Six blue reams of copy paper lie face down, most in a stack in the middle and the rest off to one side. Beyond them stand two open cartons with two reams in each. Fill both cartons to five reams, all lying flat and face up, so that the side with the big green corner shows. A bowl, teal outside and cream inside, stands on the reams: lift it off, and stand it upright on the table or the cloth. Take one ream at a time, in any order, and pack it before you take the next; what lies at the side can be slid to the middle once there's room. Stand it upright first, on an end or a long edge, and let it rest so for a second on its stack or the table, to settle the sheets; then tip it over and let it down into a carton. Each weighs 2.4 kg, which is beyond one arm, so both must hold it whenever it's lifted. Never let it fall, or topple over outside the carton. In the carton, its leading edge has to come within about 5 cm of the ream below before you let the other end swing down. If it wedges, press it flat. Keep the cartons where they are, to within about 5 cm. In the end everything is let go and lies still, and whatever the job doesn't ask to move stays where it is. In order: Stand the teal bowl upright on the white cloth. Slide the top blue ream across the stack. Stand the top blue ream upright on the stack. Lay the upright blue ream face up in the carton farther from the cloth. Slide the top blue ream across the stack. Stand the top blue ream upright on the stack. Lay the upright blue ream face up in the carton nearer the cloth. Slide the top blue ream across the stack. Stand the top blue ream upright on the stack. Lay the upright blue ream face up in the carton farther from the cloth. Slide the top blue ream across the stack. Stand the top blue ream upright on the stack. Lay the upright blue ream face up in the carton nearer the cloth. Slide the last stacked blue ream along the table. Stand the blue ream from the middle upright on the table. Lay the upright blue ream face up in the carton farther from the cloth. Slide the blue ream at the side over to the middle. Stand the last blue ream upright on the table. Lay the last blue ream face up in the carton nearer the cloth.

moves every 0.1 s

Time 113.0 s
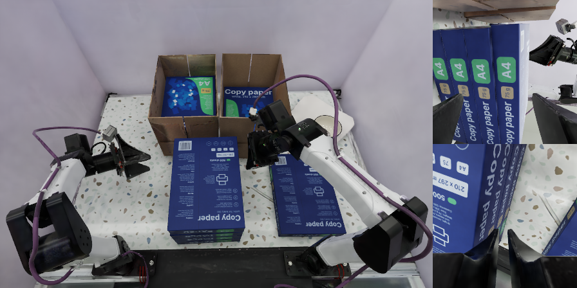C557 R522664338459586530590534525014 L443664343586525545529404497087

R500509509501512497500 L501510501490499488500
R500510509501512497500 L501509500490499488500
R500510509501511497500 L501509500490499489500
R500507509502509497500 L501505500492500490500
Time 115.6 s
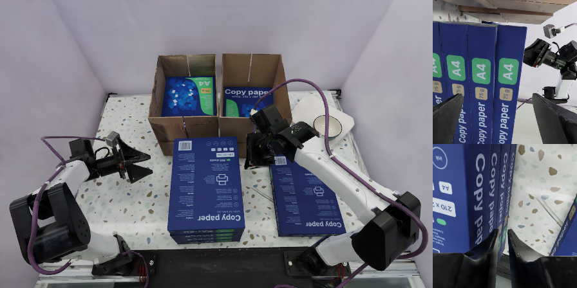C557 R521668340466588534594531514014 L443667343588519544517402508087

R480495505501499505500
R480492506502499506500
R481489505503499508500
R480487505503498509500
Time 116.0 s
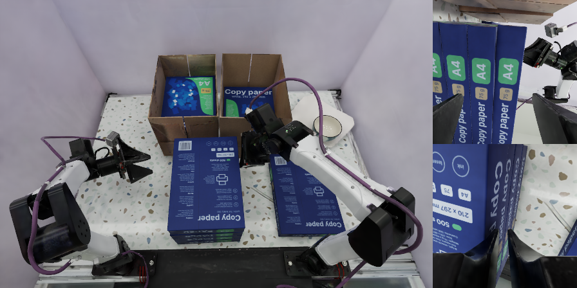C557 R517667341464586534593533515014 L443667343588519544517402508087

R479487505503497510500
R472485506505496512500
R464483507506495514500
R458482508507495516500
R452482509508494517500
R447482508509493518500
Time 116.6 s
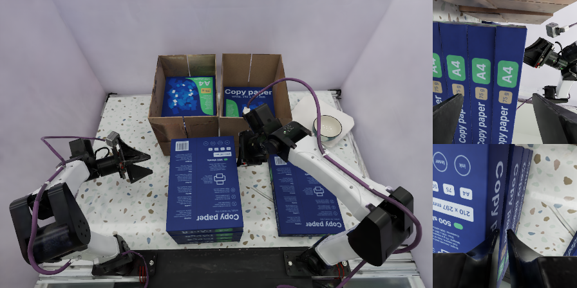C557 R514667342461585536592535517013 L443667343588519544517402508087

R445483508509493519500
R445484507507494518500
R446485506504495517500
R447487505502495515500
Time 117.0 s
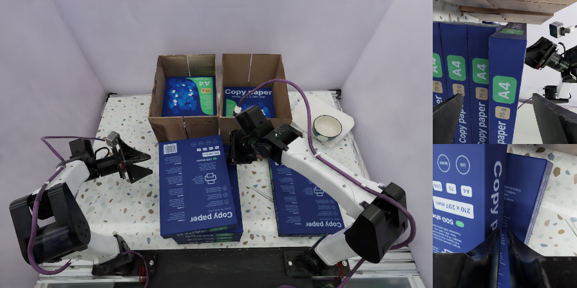C557 R506666344455580539589540521013 L443667343588519544517402508087

R448486504501495514500
R456485502501495513500
R464484500501496512500
R481488496501497509500
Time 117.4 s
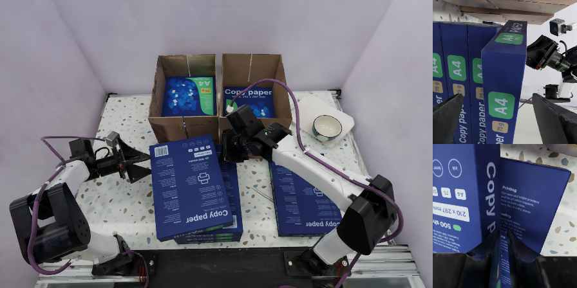C557 R501667345454580538589541521013 L443667343588519544517402508087

R493492495500498505500
R496493494500498504500
R502495493499499503500
R507497492499499501500
R510498491499500500500
R513499491
R515500490499500499500
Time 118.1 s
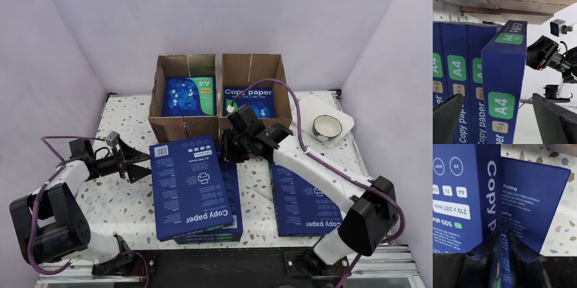C557 R501666345453580539588542521013 L443667343588519544517402508087

R516503490498500498500
R518505491498501497500
R519507491497501496500
R519507491497501496500
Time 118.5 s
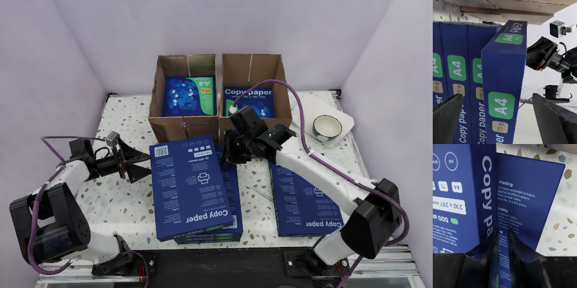C557 R503666344454580538589542520013 L443667343588519544517402508087

R516506492498500496500
R514505492499500497500
R513505492499499497500
R513504493499499497500
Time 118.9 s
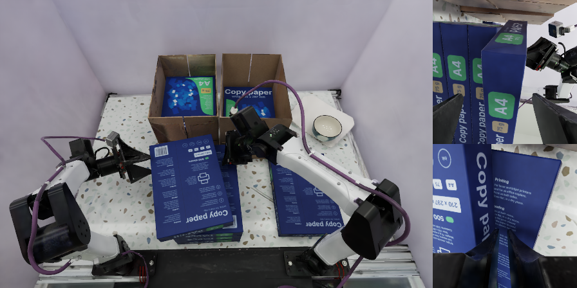C557 R504667344455581538589541519013 L443667343588519544517402508087

R512503494
R510503494
R507502496
R503502498
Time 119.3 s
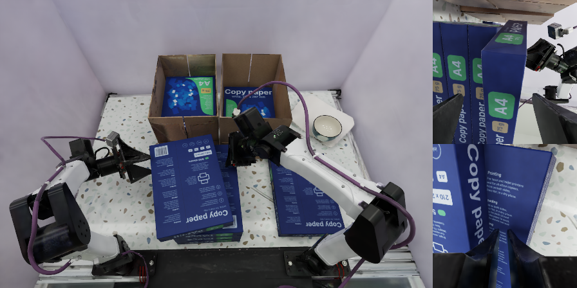C557 R506667342456581537590539520013 L443667343588519544517402508087

R501502500
hold
hold
hold
R501494498499502508500 L506500501501501500500
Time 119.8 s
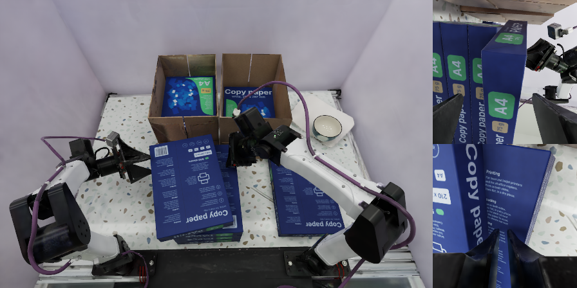C557 R507668342456582537590539520013 L443667343588519544517402509087

R503486496499504516500 L512500502502501500500
R504477494500505523509 L517500504503500500500
R499464495503506529509 L519496507506500501500
R493457497505504533513 L517492511508499501500
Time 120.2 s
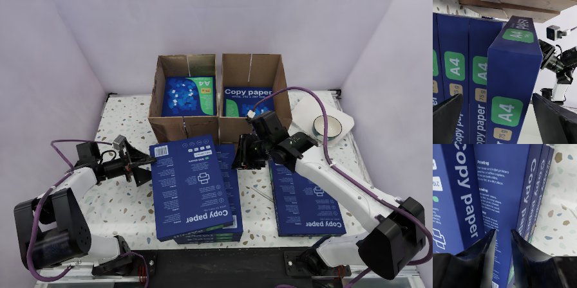C557 R512665339447575539584552514022 L449670342589519542515402512087

R491457497505502534507 L515490514509498500500
R491459497505500534512 L515491514507497498500
R492458497505498534508 L515491513506497497500
R491456496507496534513 L510489513507497498473
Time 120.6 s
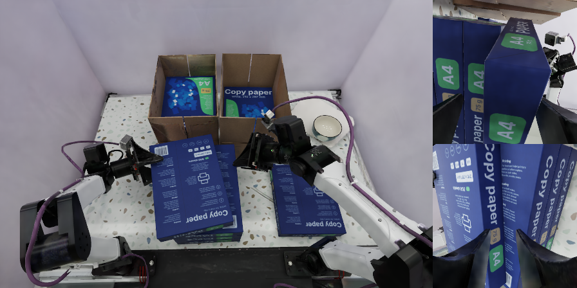C557 R514657338430558542567573512036 L454670343589516543512402513084

R491452496508494534508 L505489513508497500473
R489451496510490532513 L500490511507497501460
R488450496512487531508 L499497508505497502460
R485452499513483529513 L499501507503497502460
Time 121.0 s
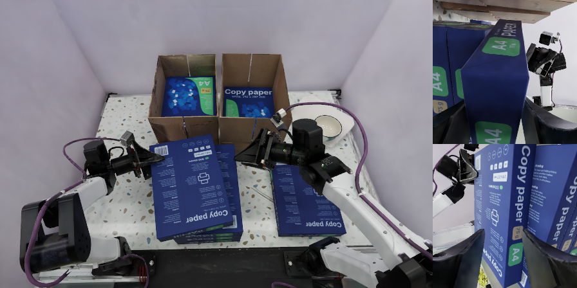C557 R513647337416534542545587519051 L455667345589512543510401508053

R482454500514481527508 L499502506503497503460
R478458502515478523513 L499502506503497502460
R476464504515476520508 L499502506502497502460
R477476503514474517513 L498494507506497502490
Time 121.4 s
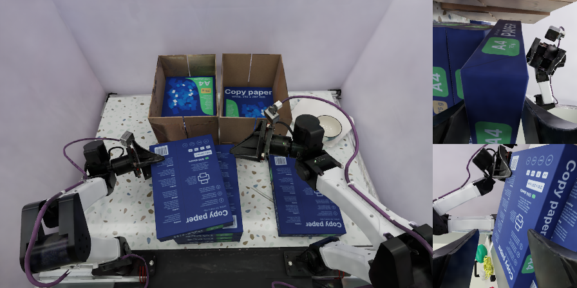C557 R508640339405513529522592533065 L455667345589512543510401508053

R480482502513472516509 L497486508510497502490
R485491498512472513514 L497478509514498501490
R489497495511472511509 L496471510517498501490
R493500493511473508512 L495463511520498501490
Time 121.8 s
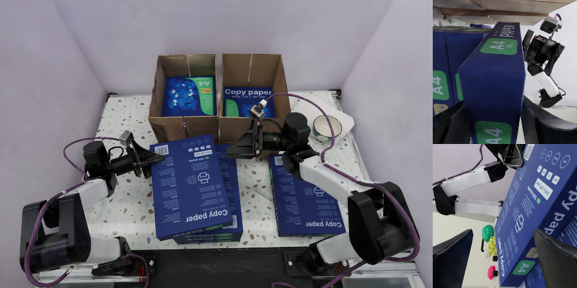C557 R504645340400502507504593537081 L455667346588511546511401504052

R495502493511474506507 L495456510522500500490
R497497495510481505505 L496449507524501500490
R498494496507487503500 L496443505527502500490
R499493497503493502500 L496440501531503500460
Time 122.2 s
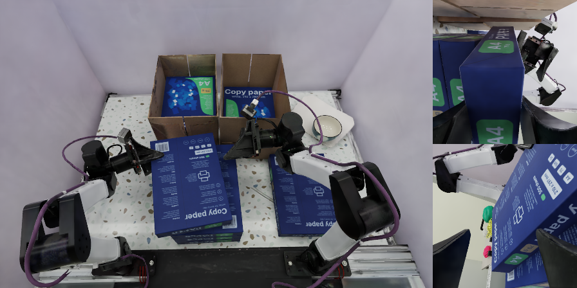C557 R504646338401497490493590543086 L454664348587509548509400502049

R499492499502496501500 L497436496534504501460
R498493501502497501500 L498433489536505501460
R498494502 L498430484537506502460
R498495503 L499430480537506503490
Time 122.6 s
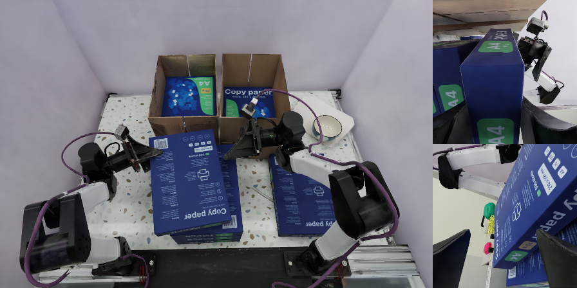C557 R504645338401497487491589544086 L454659348586502550508401491049

R498497502 L499432478536506503490
R498499501 L500436478534506503490
L500445481529506504490
L500450481526506504490
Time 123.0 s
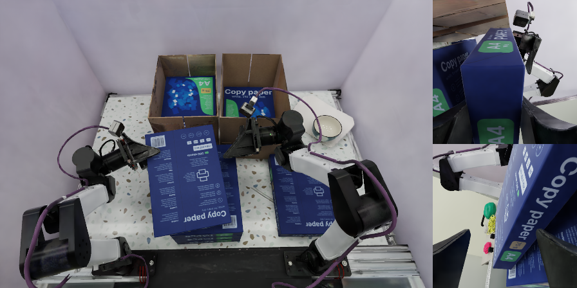C557 R504644338401497486491589545086 L454652345587495549507403478049

L500453481525506504490
L501453481525505504490
L501454481525505504490
L502456481524504504490
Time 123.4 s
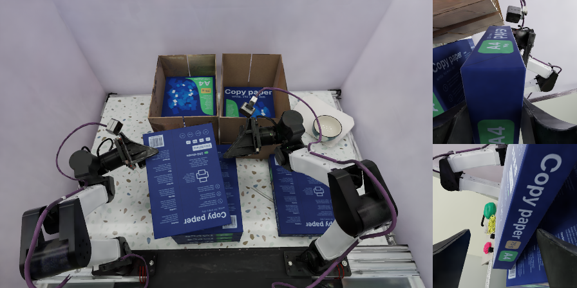C557 R504644338401497486491589545086 L454648344588492547507404472048

L502458482522503504490
L502462485520503504490
L502464486519502504490
L502466487518502504490
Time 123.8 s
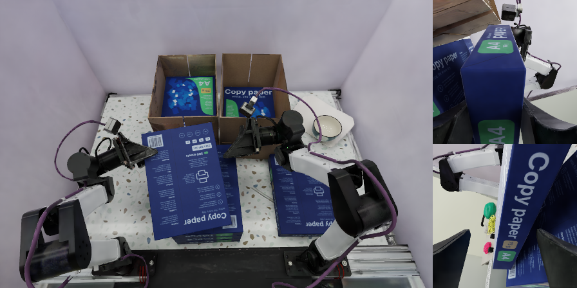C557 R504644338401497486491589545086 L454647343589491546507405468048

L502467488518502504490
L502468488517502504490
L502469489517502503490
L501474492514502503490
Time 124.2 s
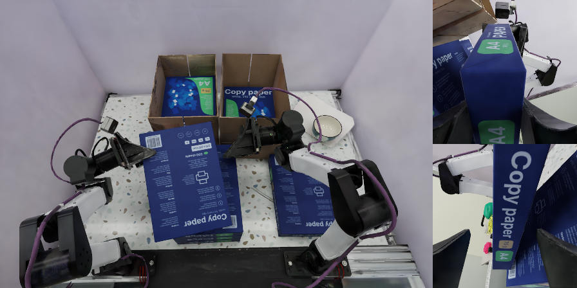C557 R504644338401497486491589545086 L454643340589490544508408462048

L501481497511501502490
L500488501507500501490
L499494504504498500490
L499497506502498499490
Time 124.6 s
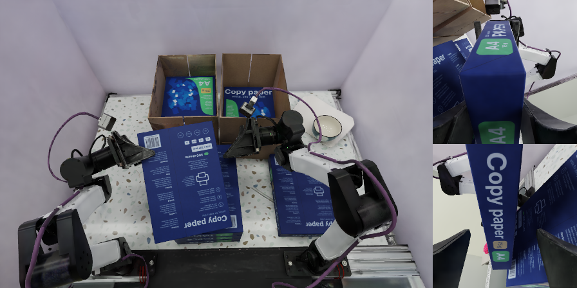C557 R504644338401497486491589545086 L455639338591489541510411455048

L499498507
L498498507501497499490
L498499507501497499490
L498500507500497499490
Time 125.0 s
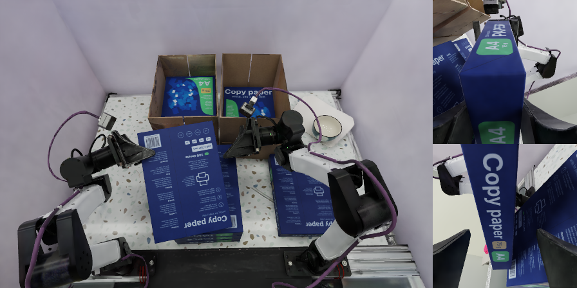C557 R504645338401497486491589544086 L455639338591489540510412454048

L498500507500497499490
L498500506500497499490
L498500506500497499490
L498499505501497499490
